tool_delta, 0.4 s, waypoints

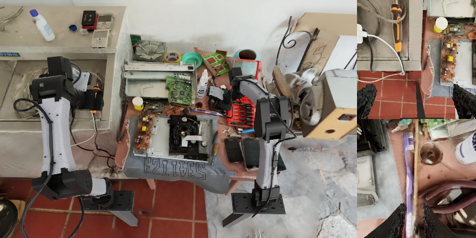R 195 908 644, -45 88 13, 22 -3 97, 24. L -319 651 471, 2 89 45, 100 -2 -1, 94. Camera 964, 1 85 53, 100 -1 0

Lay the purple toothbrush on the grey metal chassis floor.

R504490509504503500499
